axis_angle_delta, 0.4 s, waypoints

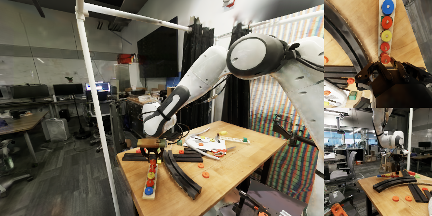R 626 107 57, -1 0 -100, 71 70 0, 36. Camera 128 480 524, 72 -65 -24, -68 -73 -3

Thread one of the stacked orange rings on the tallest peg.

position: 0.2 -0.1 -1.2; rotation: -0.90 -0.43 -0.02 0.4; gripper: 0.0
